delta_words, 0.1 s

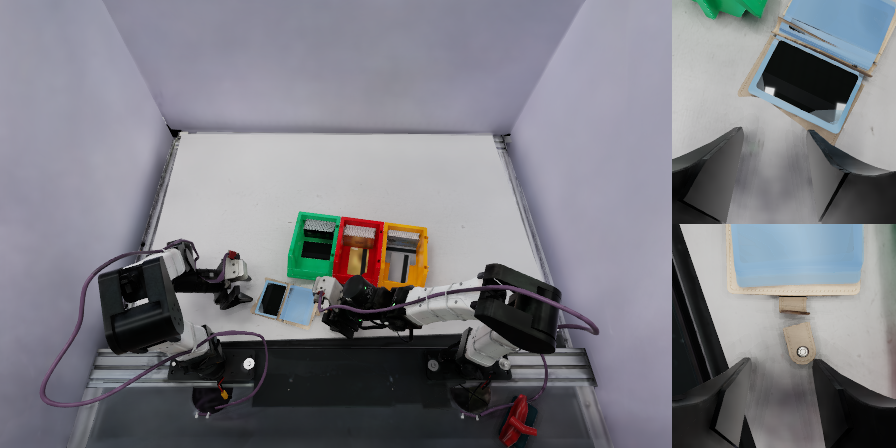R 5 937 285, -68 71 17, 27 4 96, 49. L -225 919 356, 83 53 19, 22 0 -98, 51. Camera 957, 0 86 52, 100 -1 0

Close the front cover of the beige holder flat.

R left 19 up 21 away 10 tipaway 3 tipleft 6 open 1 L right 3 up 4 near 1 tipright 1 close 6
